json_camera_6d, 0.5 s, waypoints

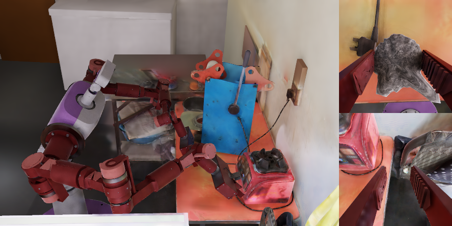R 279 310 1491, 66 58 48, 11 56 -82, 31. L 131 240 1903, 37 77 52, -5 57 -82, 56. Base. Camera 1332, 0 -83 -56
{"right": {"position": [0.279, 0.310, 1.491], "rotation": [0.742, -0.593, -0.311, 0.106, 0.562, -0.820], "gripper": 0.031}, "left": {"position": [0.131, 0.240, 1.903], "rotation": [0.926, -0.278, -0.256, -0.054, 0.574, -0.817], "gripper": 0.056}, "base": [0.000, 0.000, 0.000]}

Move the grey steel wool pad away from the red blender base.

{"right": {"position": [0.282, 0.313, 1.502], "rotation": [0.710, -0.623, -0.329, 0.116, 0.565, -0.817], "gripper": 0.030}, "left": {"position": [0.090, 0.244, 1.953], "rotation": [0.895, -0.167, -0.413, -0.266, 0.543, -0.797], "gripper": 0.045}, "base": [0.000, 0.000, 0.004]}
